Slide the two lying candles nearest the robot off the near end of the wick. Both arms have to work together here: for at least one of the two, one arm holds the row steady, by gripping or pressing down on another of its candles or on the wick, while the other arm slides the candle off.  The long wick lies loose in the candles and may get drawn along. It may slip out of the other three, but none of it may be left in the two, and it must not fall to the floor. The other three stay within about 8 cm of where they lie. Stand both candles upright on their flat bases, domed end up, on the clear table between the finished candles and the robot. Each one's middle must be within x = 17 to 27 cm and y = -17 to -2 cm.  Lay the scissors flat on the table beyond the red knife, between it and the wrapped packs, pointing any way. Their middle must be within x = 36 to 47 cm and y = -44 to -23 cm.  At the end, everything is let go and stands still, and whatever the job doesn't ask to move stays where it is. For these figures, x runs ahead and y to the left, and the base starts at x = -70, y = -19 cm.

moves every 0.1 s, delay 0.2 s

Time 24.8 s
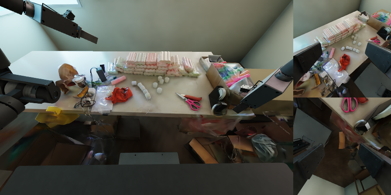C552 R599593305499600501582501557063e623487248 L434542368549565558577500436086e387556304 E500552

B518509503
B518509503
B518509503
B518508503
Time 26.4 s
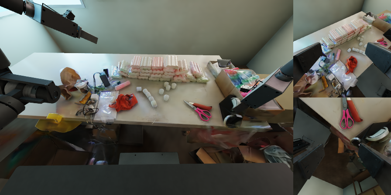C552 R601593308499600501582501557063e626488251 L436542371549565558577500436086e390556307 E500552

B518508503
B518509503
B518509503
B518509503
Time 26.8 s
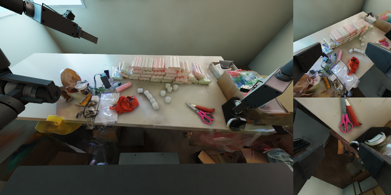C551 R603591307499600501582501558063e629486250 L438541367548565559578500437086e392554302 E500552

B518508502
B518508502
B518508502
B518508503
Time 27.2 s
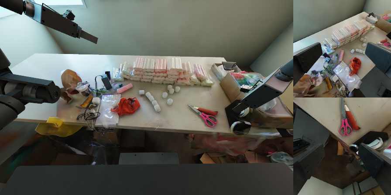C552 R604593306499600501583501556063e629487249 L439542369549565558576500435086e393556306 E500552

B518508503
B518508503
B518508503
B518508502
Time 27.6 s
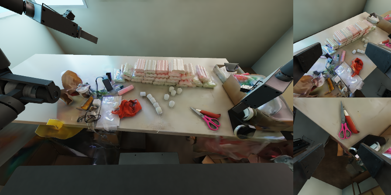C553 R603595308499600501582501558063e628490251 L437545368548565559578500437086e392558303 E500552

B518508502
B518508502
B518508503
B513506502
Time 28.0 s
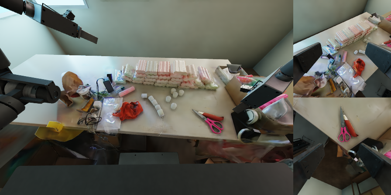C552 R601598307499600501582501557063e626492250 L435547369548565558577500436086e390561304 E500552

B509504501
B505502501
hold
hold
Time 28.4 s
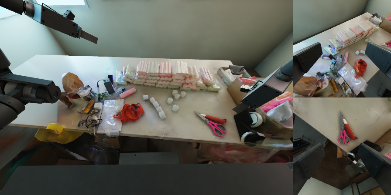C552 R607591311499600501582501557063e632486254 L441540372548565558577500437086e396554307 E500552

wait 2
R503507501500500499500e501502505
R512526504500500497500e505507515
R521549504500499496500e510514527
R524566500499497497500e515522534
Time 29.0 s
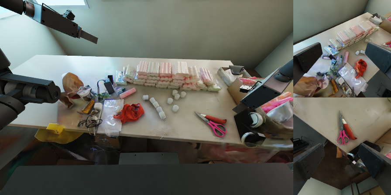C552 R604599312501600501582499558063e628492256 L437546372548565558577500437086e391559308 E500552

R521574493499495499500e518528536
R514574485499494501500e518531534
R505565478499493503500e516530528
R498549477499494504500e513525521
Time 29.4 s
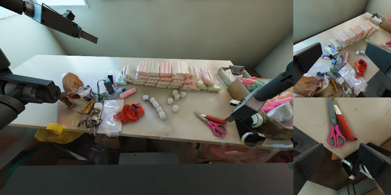C552 R612627312504600501578496562063e634501269 L437546372548565558577500437086e391559308 E500552

R497529484500497503500e508516512
R499511493e503506505
R500502499
hold
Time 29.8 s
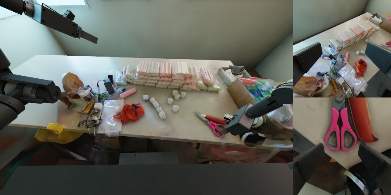C552 R613644304500600501574500567063e638510277 L437546372548565558577500437086e391559308 E500552

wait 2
R500501500500500500494
R500502500500500500494
R499506500499500500488
R499509500499500500488
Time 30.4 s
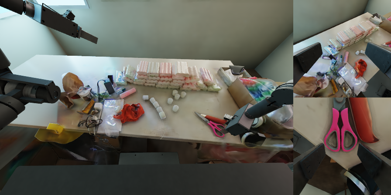C552 R612645304500600501574500567059e638510277 L437546372548565558577500437086e391559308 E500552

R499512499500500500488
R499513500500500500488
R499513500500499500488
R499513500500500500490
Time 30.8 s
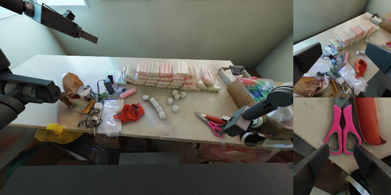C552 R612649304499600500574501567042e637512281 L437546372548565558577500437086e391559308 E500552

R499511500500500500495
R499510499
R500508500
R501507500
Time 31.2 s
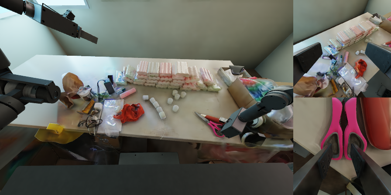C552 R611654304499600500574501567032e635515285 L437546372548565558577500437086e391559308 E500552

R500505500
R500503500
R500501500500500499494
R500500500500500499494
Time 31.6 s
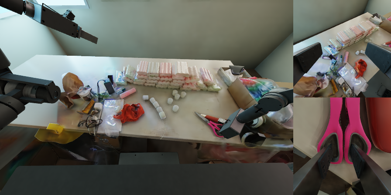C552 R611656304499600500574501567032e634517287 L437546372548565558577500437086e391559308 E500552

R500500500500500500488
R500500500500500500488
R500500500500500500489
R500500500500500500490
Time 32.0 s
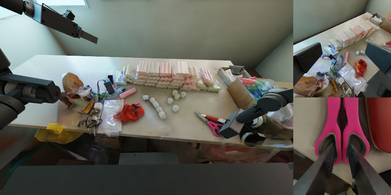C552 R611657304500600500574500567020e633517288 L437546372548565558577500437086e391559308 E500552

R500500500500500500494
R500500500500500500494
R500498500500500500494
R500497500500500500504
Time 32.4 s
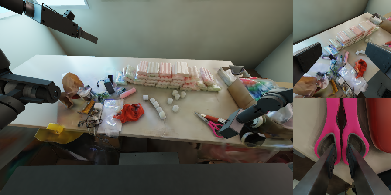C552 R611657304500600500574500567018e634517288 L437546372548565558577500437086e391559308 E500552

R500494500
R500491500
R500488500
R500487500
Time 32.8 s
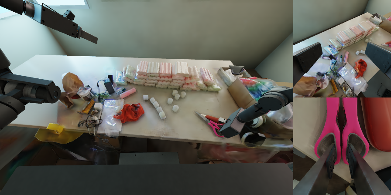C552 R612655304500600500575499567018e634516286 L437546372548565558577500437086e391559308 E500552

R500486501
R500486501
R500488500
R500489500
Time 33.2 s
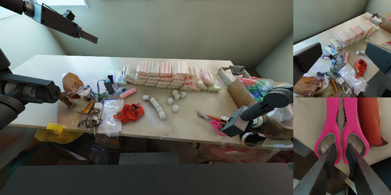C552 R612649304501600500574499567018e636513282 L437546372548565558577500437086e391559308 E500552

R500493501
R500496501
R500498500
hold
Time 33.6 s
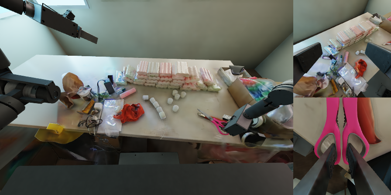C552 R612646304501600500574499567018e637511279 L437546372548565558577500437086e391559308 E500552

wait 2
R501500504e501501501
R504501515500499499500e501505505
R507501528501497498500e501509510
R509502539501497497500e500513514
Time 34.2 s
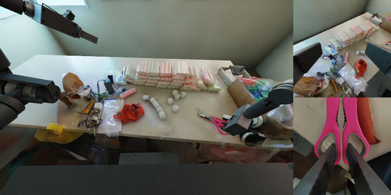C552 R612646306501600500574499568018e637511279 L437546372548565558577500437086e391559308 E500552

R510502547501498498500e500517517
R510501550501498499500e501520518
R510501550e501522518
R509502546e501524518
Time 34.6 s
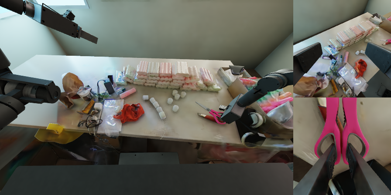C552 R616646323504600502571496571018e637517285 L437546372548565558577500437086e391559308 E500552

R509502540499502501500e502524516
R509502533498504502500e502523513
R508502525498504503500e502520510
R506502517499503503500e501515507
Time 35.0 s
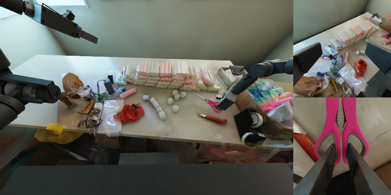C552 R620646343503600502572496570018e638526292 L437546372548565558577500437086e391559308 E500552

R504502509e501508504
R501501503e500503502
hold
hold
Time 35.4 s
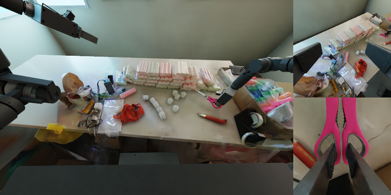C552 R623647349500600501574499567018e639532295 L437546372548565558577500437086e391559308 E500552

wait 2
R500501500
R500502500
R500506500
R500509500
R500512500
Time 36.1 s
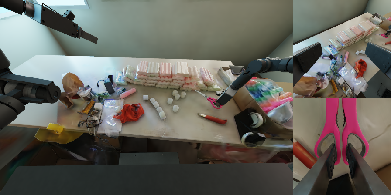C552 R623648349500600500574499567018e639532295 L437546372548565558577500437086e391559308 E500552

R500513500
R500512499
R500511500
R500509500
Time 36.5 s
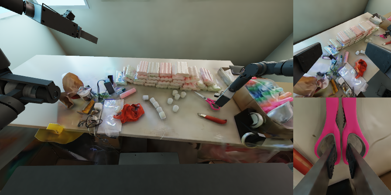C552 R623653349501600500574499567018e638535296 L437546372548565558577500437086e391559308 E500552

R499507500
R499504500
hold
R500500500499500500514
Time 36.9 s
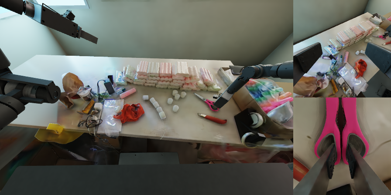C552 R623656349501600500574499567018e638537297 L437546372548565558577500437086e391559308 E500552

R500500500499500500512
hold
hold
hold
